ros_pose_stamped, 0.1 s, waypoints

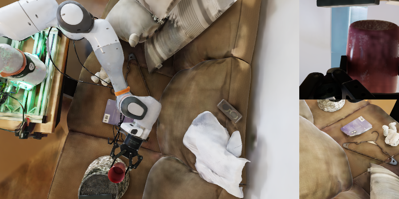R 495 -412 529, -37 -93 -9, 93 -37 -5, 63. Camera 612 -225 1406, -2 15 -99, 100 10 0
pose: {position: {x: 0.4946, y: -0.4117, z: 0.5289}, orientation: {x: 0.599, y: 0.429, z: -0.569, w: 0.365}}
gripper: {position: 0.0635}

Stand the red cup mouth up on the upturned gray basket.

pose: {position: {x: 0.4648, y: -0.4370, z: 0.5252}, orientation: {x: 0.581, y: 0.408, z: -0.604, w: 0.362}}
gripper: {position: 0.0236}
